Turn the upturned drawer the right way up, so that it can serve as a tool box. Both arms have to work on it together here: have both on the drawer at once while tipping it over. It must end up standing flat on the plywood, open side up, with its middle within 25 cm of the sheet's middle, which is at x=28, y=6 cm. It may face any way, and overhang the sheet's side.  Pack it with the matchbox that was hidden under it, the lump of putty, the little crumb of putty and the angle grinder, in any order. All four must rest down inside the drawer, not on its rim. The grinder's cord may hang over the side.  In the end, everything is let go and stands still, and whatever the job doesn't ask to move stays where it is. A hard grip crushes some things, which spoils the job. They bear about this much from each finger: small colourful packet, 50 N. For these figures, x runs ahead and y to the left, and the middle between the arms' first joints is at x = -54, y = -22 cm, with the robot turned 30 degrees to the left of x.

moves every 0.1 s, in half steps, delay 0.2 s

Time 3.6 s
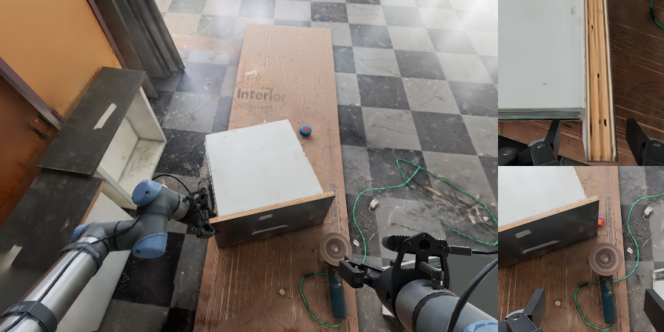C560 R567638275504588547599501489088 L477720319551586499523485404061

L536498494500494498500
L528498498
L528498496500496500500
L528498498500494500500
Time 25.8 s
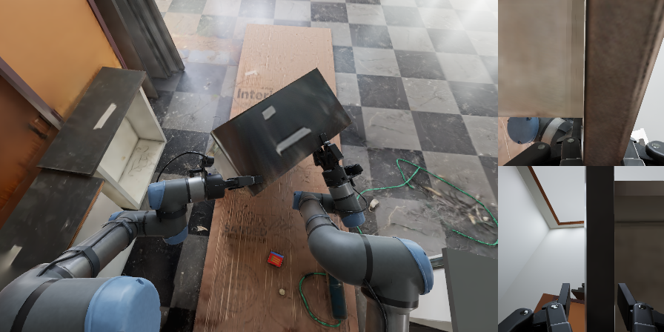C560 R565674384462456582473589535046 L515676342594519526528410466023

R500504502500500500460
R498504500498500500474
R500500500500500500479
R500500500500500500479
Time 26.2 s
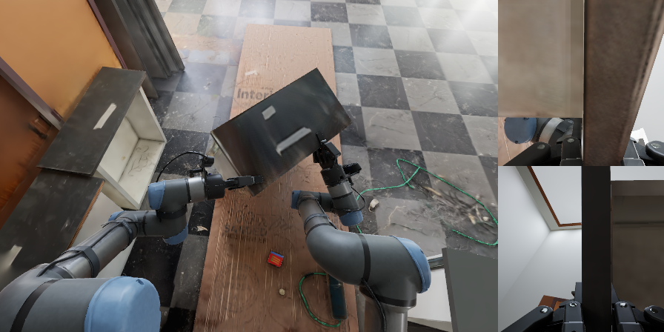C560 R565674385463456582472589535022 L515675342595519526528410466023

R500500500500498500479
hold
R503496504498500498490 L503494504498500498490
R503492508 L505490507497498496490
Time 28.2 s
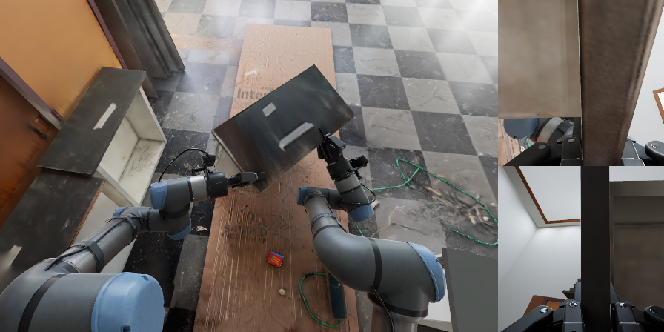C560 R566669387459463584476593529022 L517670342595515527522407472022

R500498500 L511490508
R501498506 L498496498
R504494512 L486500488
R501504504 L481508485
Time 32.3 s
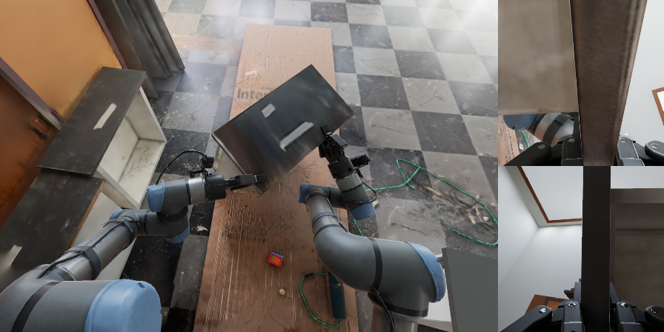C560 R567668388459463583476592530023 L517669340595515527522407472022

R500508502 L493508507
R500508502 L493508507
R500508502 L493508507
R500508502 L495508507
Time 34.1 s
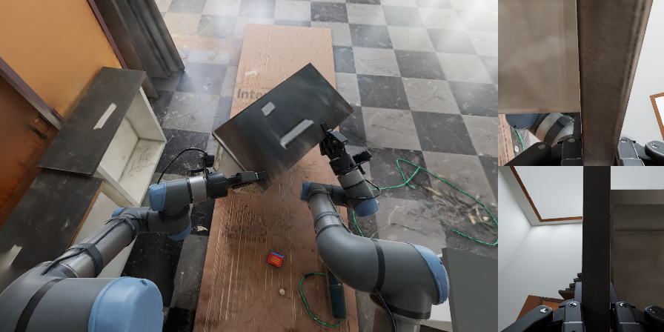C560 R568667390457467584478594526022 L518668341595514529521405476022

R509484505497498496490 L505494507
R511484504495500495490 L507494507495498497490
R509484505 L505494507
R511486502495500497490 L507494505497496494490
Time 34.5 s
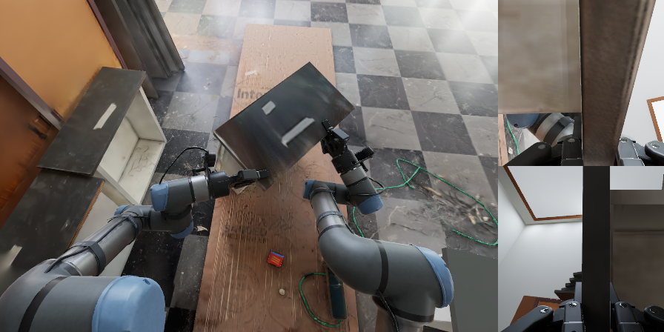C560 R569666392455470584479595523022 L519666342595513530520404478022

R511488502497498496490 L505496505497496496490
R511488502495498495490 L505496505495496497490
R509488503 L505496507496498499490
R511488502495500497490 L505494507495498497490
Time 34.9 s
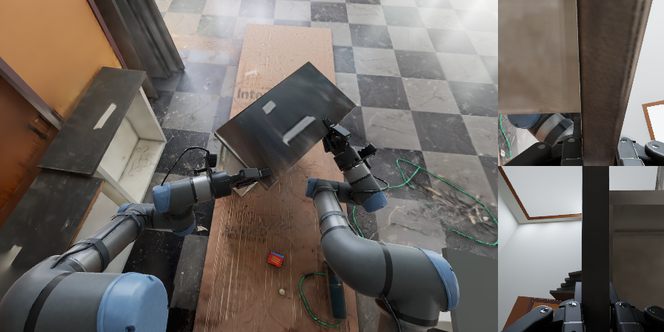C560 R569665393454474585482596520022 L520665342594511531517403481022

R510488500497500496490 L505494505
R508490501495498495490 L505496505497498496490
R510490500495500497490 L505496505497498496490
R510490500495500497490 L505496505495496497490
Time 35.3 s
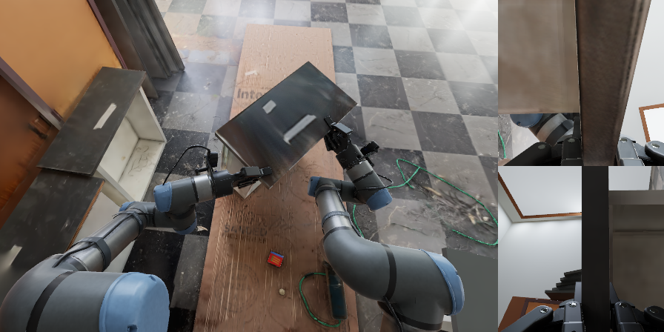C560 R570664393452478585484597517022 L522664343594510531516403484022

R510490500495500497490 L505496505495496497490
R510492500495500495490 L505498503495496497490
R510492498495500495490 L503496504
R510492498 L503496504497498496490
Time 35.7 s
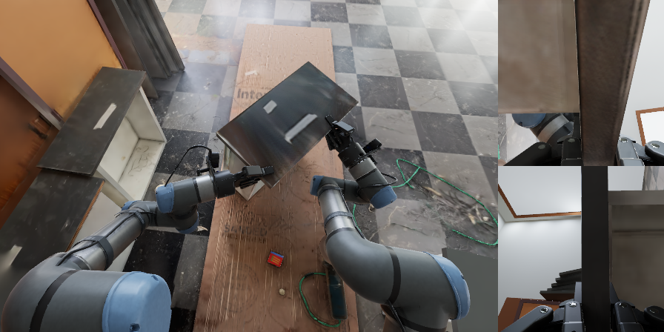C560 R571663394452481585486598514022 L523663343594509533514402487022

R512492500495500497490 L503496506497498496490
R510490500 L505496505495498497490
R510490500495500495490 L505498505495498497490
R512490498 L503498504495498497490
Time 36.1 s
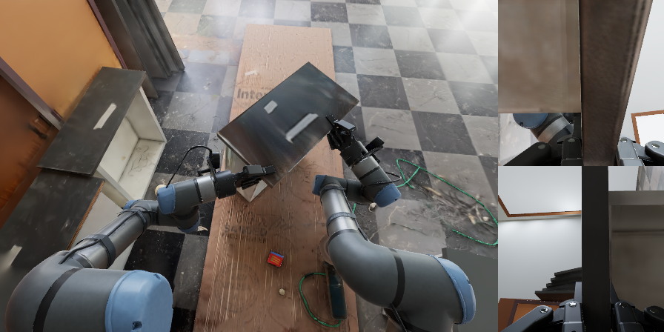C560 R572663394451485586489599510022 L524662343594507533511401489022

R510490498495500495490 L503496504497498496490
R512492498 L503496506497498496490
R512492498495502495490 L505496505497498496490
R512490498 L503496506495498497490
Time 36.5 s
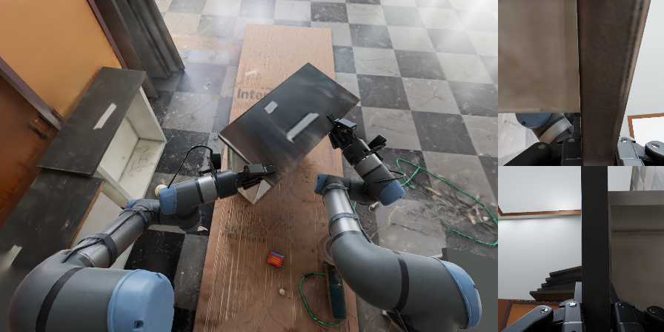C560 R573662394450489586491599508022 L525662343594506534509401492022

R510490498495502495490 L503496506495498497490
R510490498 L503496506497498494490
R512490498495500495490 L503496506497498494490
R510490498495500497490 L503498506497498494490
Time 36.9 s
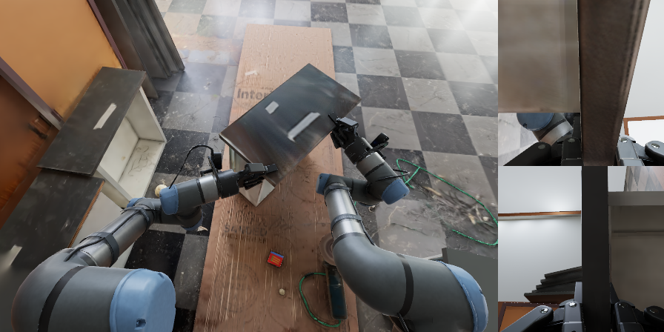C560 R574661394450492586494600505022 L525661343594505534507400495022

R510490500495502495490 L501496508495498497490
R512490500 L501496508495498497490
R512488500497502494490 L501496508495498497490
R512488500 L503494508497498496490
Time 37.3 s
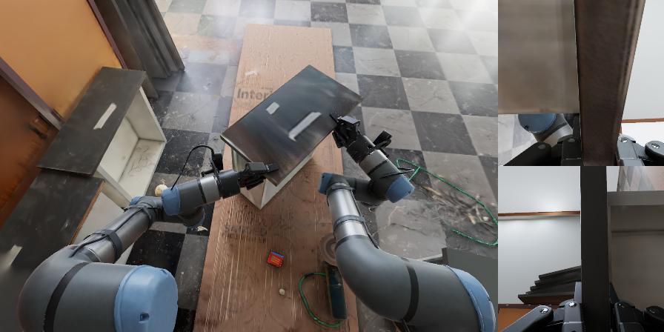C560 R575661394450496587496600502022 L526660344594503535504400497022

R512488500495502495490 L503494508497498496490
R512486500497502496490 L502496510497498494490
R510486500495502495490 L502496510495498495490
R510484500497502494490 L502496510495498495490
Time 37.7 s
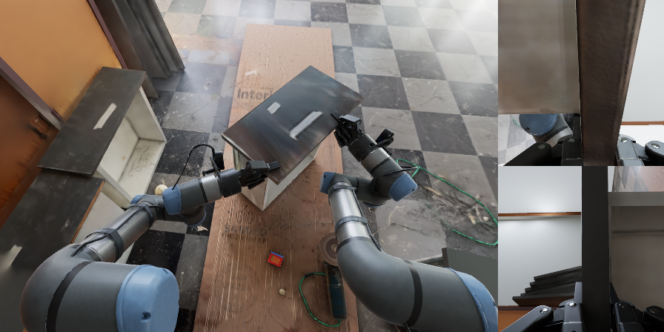C560 R576660395451501587499600499022 L527659344594501535501400500022

R511484502497502494490 L502496510495498497490
R511484502497502496490 L502494512495498497490
R511484502497502496490 L502494512495498497490
R511484502497502496490 L502496512495498497490
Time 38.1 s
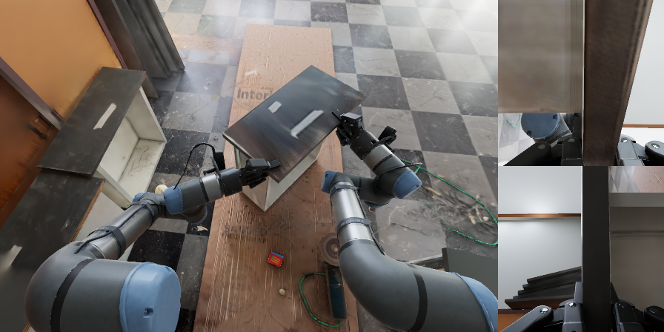C560 R577659395452504587502600496022 L527658345593500536498400503022

R511482502497502494490 L502496512495498495490
R511482502497502494490 L502496512495498497490
R511482502497502494490 L502496512495498495490
R511482502 L502496512
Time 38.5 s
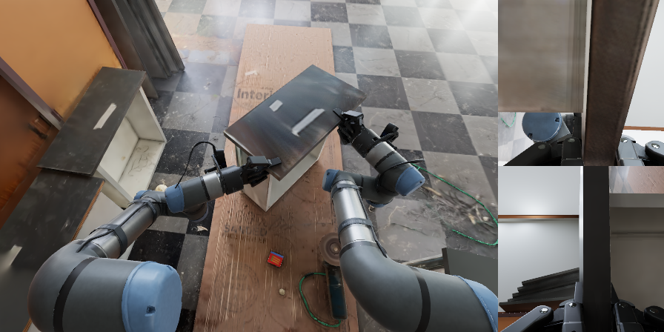C560 R578658396452508588505600493022 L528656347593498536496400506022

R511482504497502496490 L502494514497498494490
R511482506497502496490 L502494514495498497490
R511484506497502494490 L502494514495498495490
R509486503 L500498510
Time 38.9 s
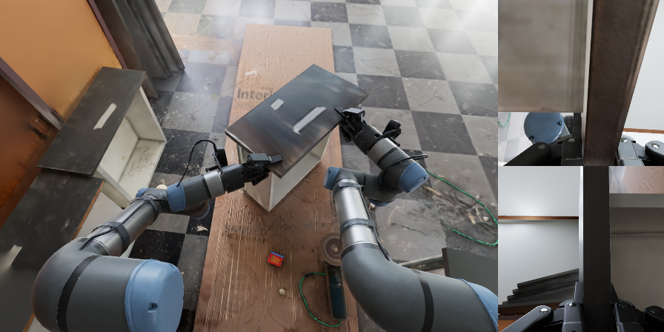C560 R579657397453511588507599491022 L529655348593497536493401508022

R506488499 L499500508
R506490497 L497502507
R506490497 L497502507
R504490497 L497502505
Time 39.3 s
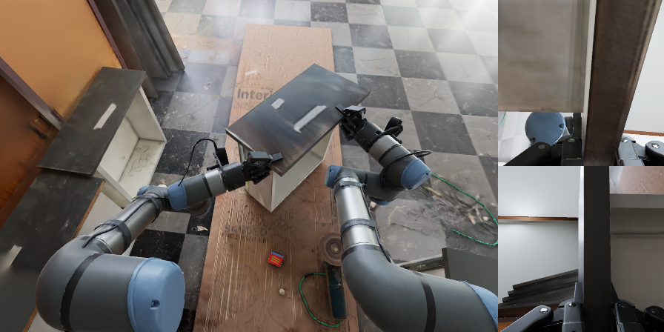C560 R579656398454513588508599490022 L529655349593496537492401510022

R504490497 L497502505
R504490497 L497502505
R504490497 L497502505
R506488501500500498490 L499500508498498500490
R509486505497500496490 L502498512496496499490
R511484506 L502496514493496497490
R511484506497500496490 L504494514495496495490
R511484506497500496490 L504494512495498497490
R511486506495502495490 L506494513495498497490
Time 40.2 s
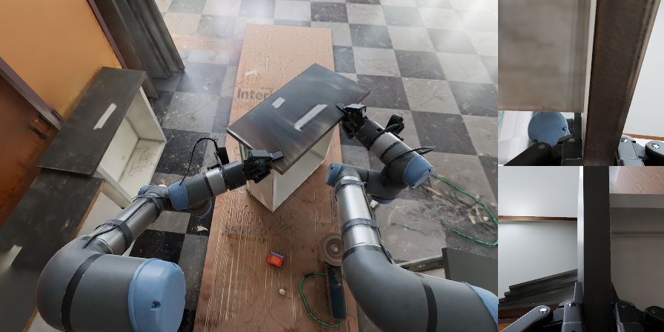C560 R580656399454515587510599488022 L530654350592496538490401512022

R511486506495502495490 L506496513495498497490
R513484506497502494490 L506494513495496495490
R509486509497498496490 L506496511495496495490
R511486506497500496490 L506496513495496497490
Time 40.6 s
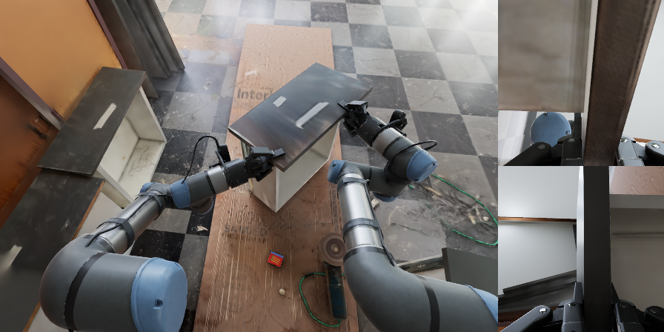C560 R581655400455520587513598485023 L531653352592495539488402514022

R511488508495500497490 L506496513495496497490
R511492508495500497490 L508498511495496497490
R509490509495498497490 L508500511493496495490
R511492508497498496490 L508500511495496497490
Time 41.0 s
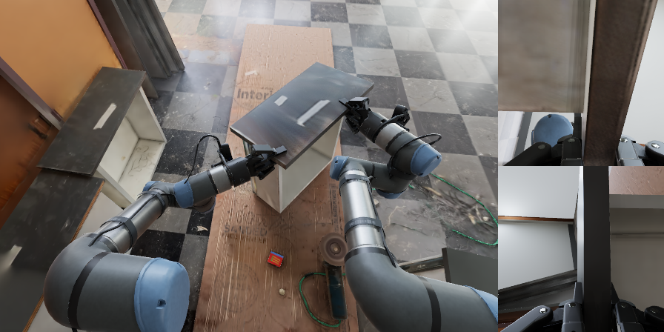C560 R582653402455523586515597482023 L532652353591493541485403517022

R511492508497498494490 L510498511495496497490
R511492508 L510498511495494497490
R511494506495498495490 L509500509493494495490
R511494506 L508500509493494497490
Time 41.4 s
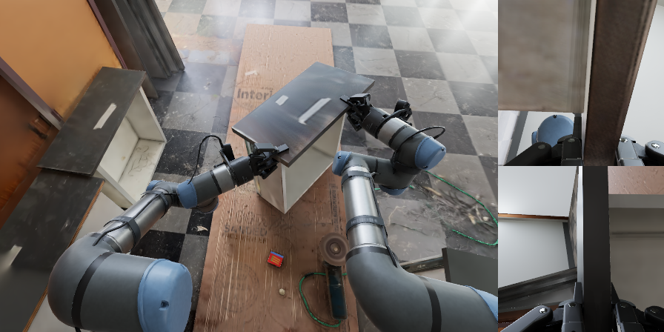C560 R583652404454526585518596480023 L534651354590492543483403519022

R511496506495498497490 L509500509495494497490
R511496506495498497490 L509502509495494497490
R509496507495496497490 L511498506495494497490
R509496507495496497490 L511500504495494497490
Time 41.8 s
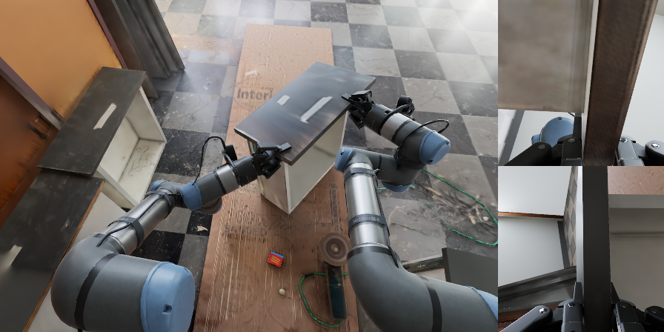C560 R585652405454529584521595478023 L536651355588492546480405522022

R511498506497496496490 L513500504495494497490
R509498507497496496490 L511500504495494497490
R511498504497496496490 L512500502495494497490
R511498504495496497490 L512500502495492497490
